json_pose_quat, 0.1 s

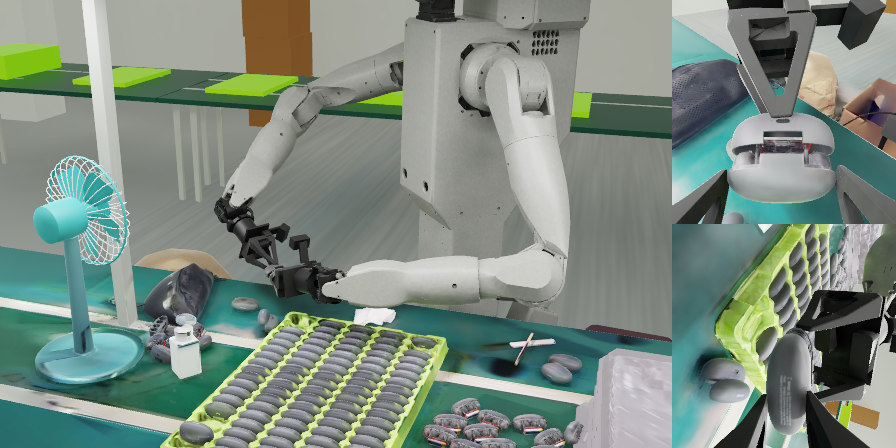R 503 -32 132, -29 84 -45, -14 43 89, 24. L 486 26 123, 23 -94 -24, -97 -23 -4, 65. Camera 964 1699 890, -32 -88 -34, -94 34 0
{"right": {"position": [0.503, -0.032, 0.132], "rotation": [0.091, 0.136, -0.841, -0.515], "gripper": 0.024}, "left": {"position": [0.486, 0.026, 0.123], "rotation": [0.370, 0.611, -0.498, 0.492], "gripper": 0.065}}

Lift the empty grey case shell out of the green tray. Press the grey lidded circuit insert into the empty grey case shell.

{"right": {"rotation": [0.091, 0.136, -0.841, -0.516], "gripper": 0.018}, "left": {"position": [0.488, 0.020, 0.124], "rotation": [0.369, 0.613, -0.496, 0.492], "gripper": 0.060}}
